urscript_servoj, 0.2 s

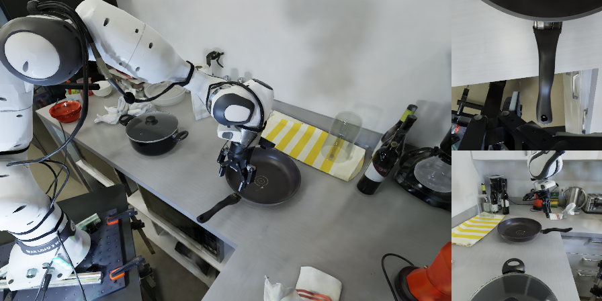R joints 19 25 -25 -106 3 111 153, 545 -64 161, -32 -12 -94, 35 -94 0, 83. Camera 318 -521 770, 31 68 -67, 91 -42 0
servoj([0.3385, 0.4357, -0.4386, -1.8553, 0.0464, 1.9362, 2.6782])
rq_move(4)

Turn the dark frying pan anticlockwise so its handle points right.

servoj([0.3367, 0.4482, -0.4350, -1.8707, 0.0484, 1.9640, 2.6702])
rq_move(53)
